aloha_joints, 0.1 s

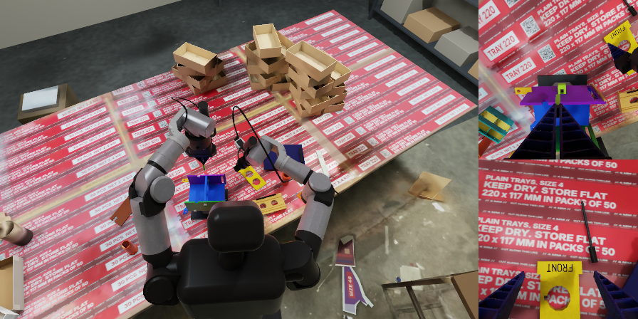R joints -87 -49 61 -81 -77 70 -69, 546 -81 56, 42 26 -87, 54 -84 1, 96. L joints 38 179 58 -55 143 89 60, 453 98 237, 12 3 -99, -7 -100 -4, 6. Camera -200 -37 1220, 55 -1 -83, -6 -100 -3
[0.655, 3.132, 1.013, -0.961, 2.490, 1.558, 1.055, 0.06, -1.515, -0.848, 1.063, -1.412, -1.344, 1.214, -1.209, 0.93]

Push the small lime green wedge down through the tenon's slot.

[0.709, 3.119, 1.118, -0.956, 2.435, 1.597, 1.007, 0.00, -1.515, -0.848, 1.063, -1.412, -1.344, 1.214, -1.209, 0.93]
